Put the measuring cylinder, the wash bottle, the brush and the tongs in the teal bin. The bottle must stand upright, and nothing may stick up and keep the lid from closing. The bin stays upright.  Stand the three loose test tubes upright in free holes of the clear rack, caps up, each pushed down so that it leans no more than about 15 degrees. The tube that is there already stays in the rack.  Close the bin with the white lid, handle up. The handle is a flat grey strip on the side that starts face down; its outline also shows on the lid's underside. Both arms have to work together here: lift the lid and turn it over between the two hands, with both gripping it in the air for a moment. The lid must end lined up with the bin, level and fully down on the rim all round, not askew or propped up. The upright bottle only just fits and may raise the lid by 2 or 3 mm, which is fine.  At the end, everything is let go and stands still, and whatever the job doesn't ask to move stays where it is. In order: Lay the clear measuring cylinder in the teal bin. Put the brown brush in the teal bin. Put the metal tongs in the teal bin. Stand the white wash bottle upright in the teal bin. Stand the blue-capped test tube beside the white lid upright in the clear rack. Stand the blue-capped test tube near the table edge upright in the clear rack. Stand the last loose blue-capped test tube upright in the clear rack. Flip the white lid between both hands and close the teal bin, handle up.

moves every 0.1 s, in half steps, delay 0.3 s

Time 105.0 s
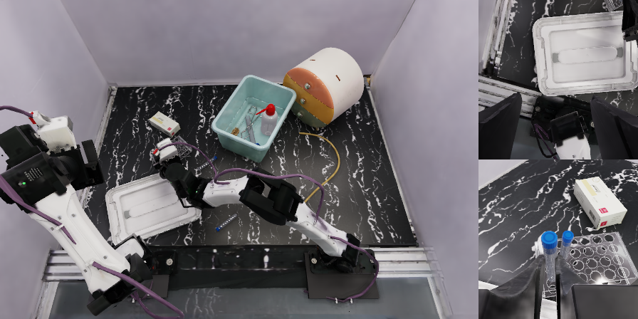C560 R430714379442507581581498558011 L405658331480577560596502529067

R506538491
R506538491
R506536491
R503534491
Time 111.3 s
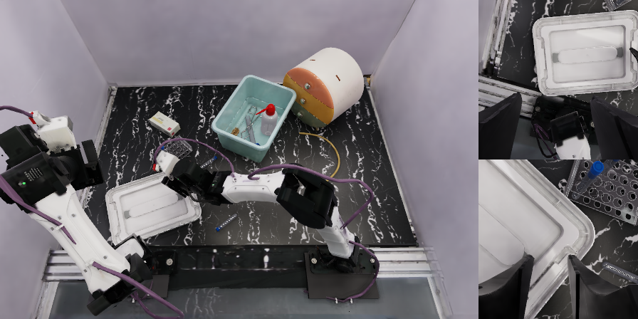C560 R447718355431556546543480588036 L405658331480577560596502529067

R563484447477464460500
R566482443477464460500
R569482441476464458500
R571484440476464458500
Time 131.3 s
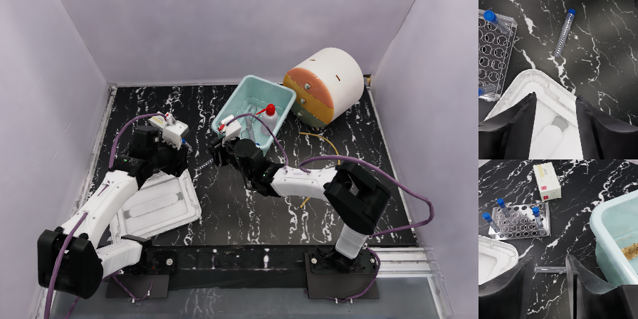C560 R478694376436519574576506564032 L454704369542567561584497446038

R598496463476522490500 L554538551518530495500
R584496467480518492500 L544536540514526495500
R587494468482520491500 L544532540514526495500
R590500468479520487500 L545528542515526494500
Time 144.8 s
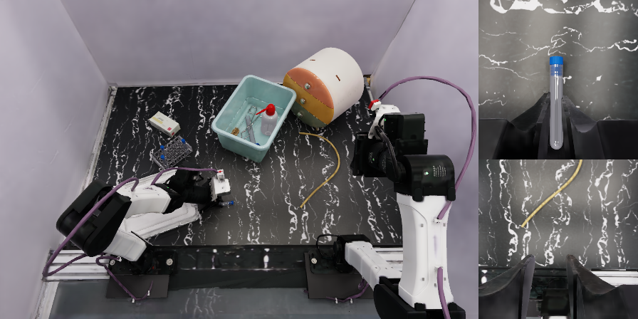C560 R574662340499576565600500502033 L485734343579560513516501401011

hold
hold
hold
L501472502499500503500
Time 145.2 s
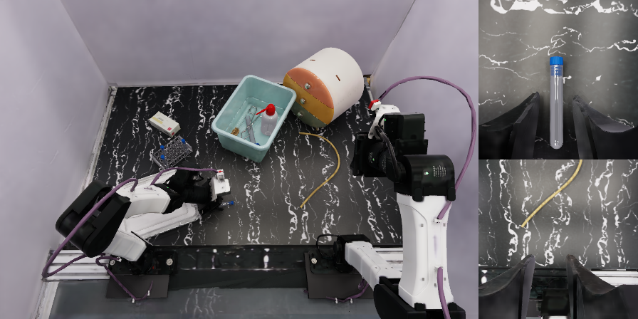C560 R574662340499576565600500502033 L485734343579560513516501401032

L501446502500500507500
L502442503499500523500
L508448512498500536500
L503480505493500551500
L491510497487496562500
L481528494486496568500
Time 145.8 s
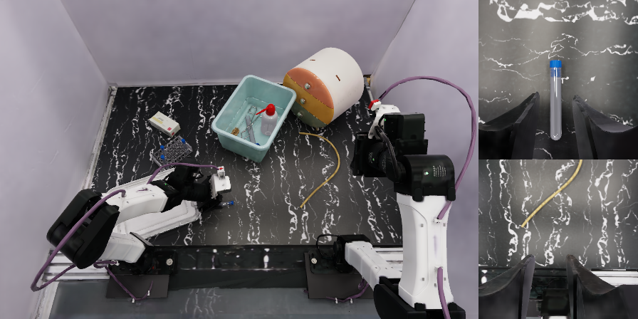C560 R574662340499576565600500502033 L486727343577562514515502401032

L478530496488494568500
L477528501490494567500
L479524502492494566500
L479524502492494566500
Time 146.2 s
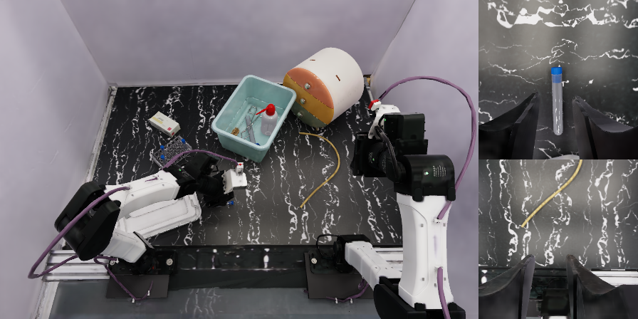C560 R574662340499576565600500502033 L488725343561579510513502401032

L479522502492494566500
L478520500492492566500
L478520500492492566500
L477518499493492565500
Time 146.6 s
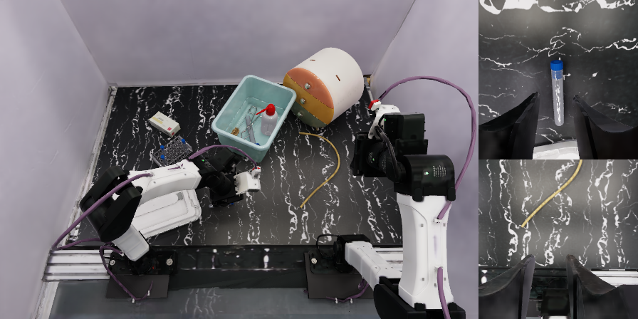C560 R574662340499576565600500502033 L489729344536593506511502401032

L473518496493494565500
L472516495492494566500
L473514496493494568500
L473506496494494552500
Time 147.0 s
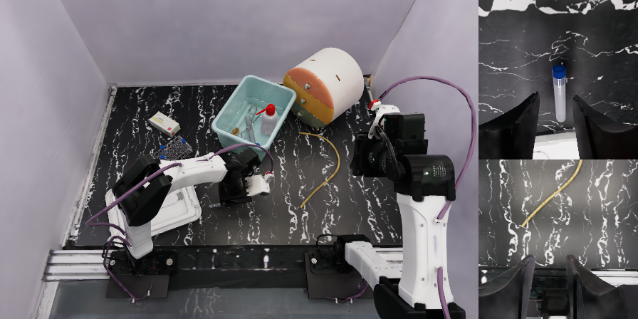C560 R574662340499576565600500502033 L489732344509600503511502401032

L471498493498496536500
L467490491499496523500
L476490497501496516500
L484498498501498512500
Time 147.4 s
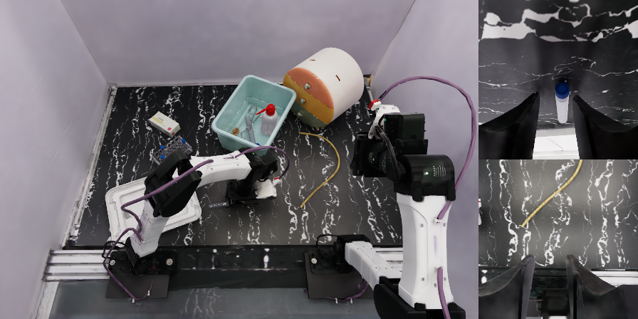C560 R574662340499576565600500502033 L490736345486599500511501401032

L487504499501498512500
L487510499500498510500
L487510499500498510500
L489508498500498510500
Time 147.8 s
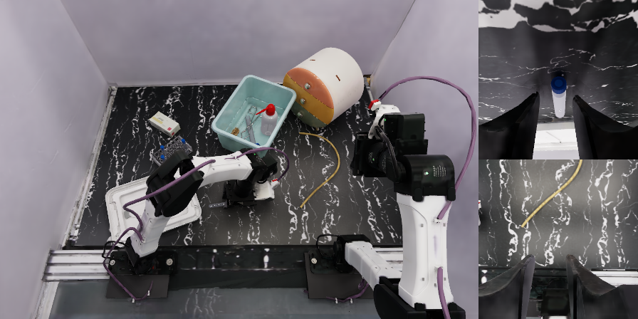C560 R574662340499576565600500502033 L488736344482598499512501401032

L489508498500498510500
L489508498500498510500
L489508498500498510500
L489508498500498510500
L489508498501498509500
L492502498500498507500
L494496499
L496496498
hold
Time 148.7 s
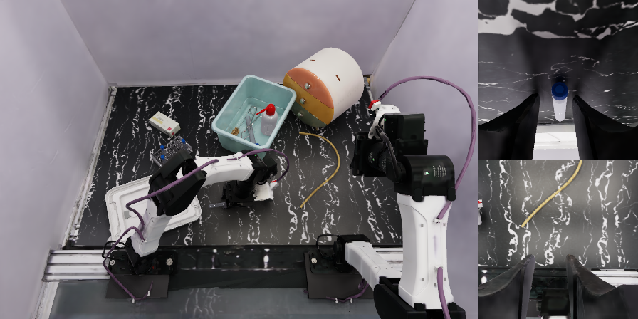C560 R574662340499576565600500502033 L487738344479598499513502401032

L503496501
L504498502
L504498502
hold
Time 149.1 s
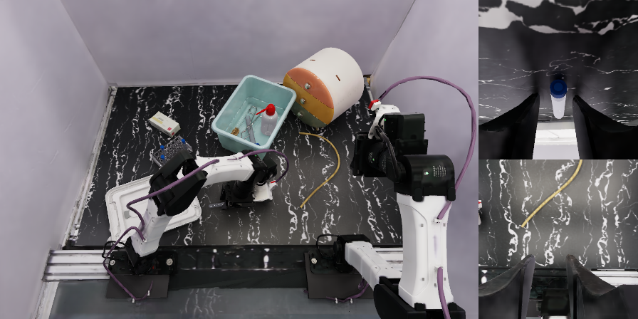C560 R574662340499576565600500502033 L486737344477597498513502401032

hold
L503502501502502499467
L500504500500502500467
L500504500500502500479
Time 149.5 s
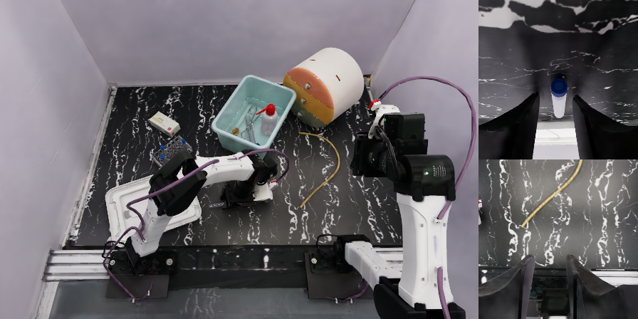C560 R574662340499576565600500502033 L486737344477597499513502401032

L501502502500500500490
L501502502499500498490
L501502502500500500490
L500474500
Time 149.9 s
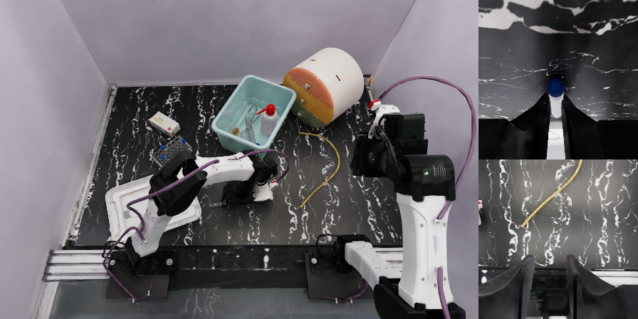C560 R574662340499576565600500502033 L487737344477597499513502401011

L500444500
L482408512504498488490
L462378523506498477490
L437374538510496462490
L415382553513494452490
L403410554511496449490
L416434555511500449490
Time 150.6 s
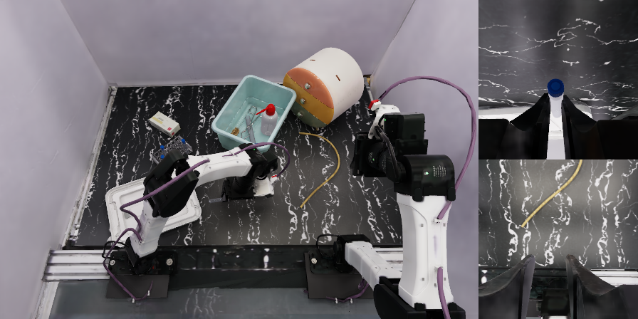C560 R574662340499576565600500502033 L486727346482598502514504401011

L432444556512504443490
L441446559516506441490
L447448558517508440490
L452448554520510440490
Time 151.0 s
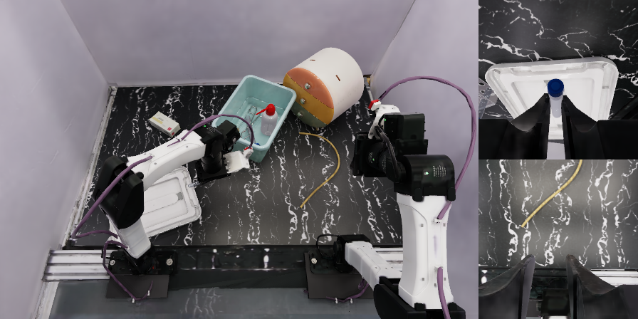C560 R574662340499576565600500502033 L470711354503600508524507403011

L473460542517512450490
L475462541517512450490
L473460542518512449490
L478460539519510453490
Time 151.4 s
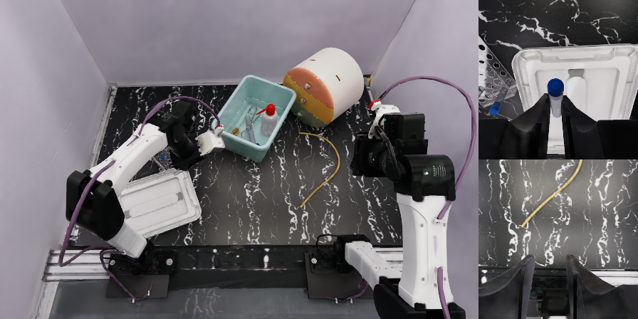C560 R574662340499576565600500502033 L457703363526595515530507405011

L472450544524508450490
L475442548526508446490
L483444543525510452490
L473440552528506449490
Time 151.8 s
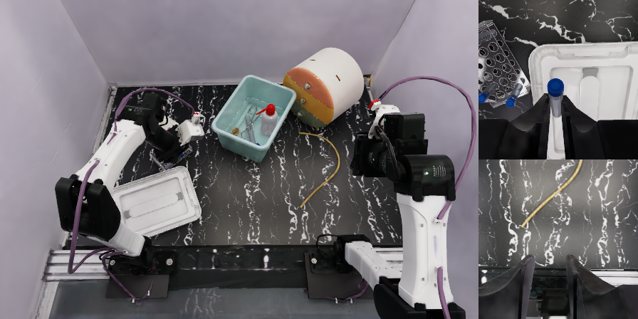C560 R574662340499576565600500502033 L449700368542589518533503406011

L474446551526508446490
L485460539519510453490
L472466544521506449490
L473468545523506445490
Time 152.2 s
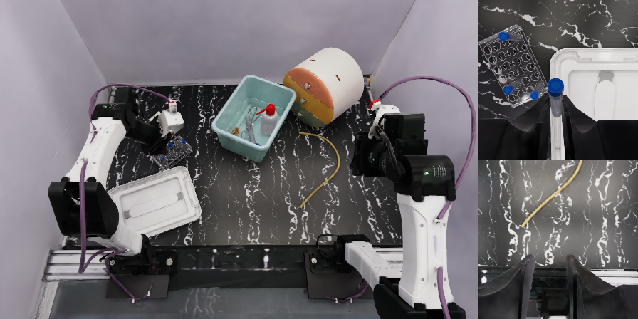C560 R574662340499576565600500502033 L442694374557578526536505407011

L464474554528506438490
L452482561528502435490
L459496557529502437490
L467502551532502437490
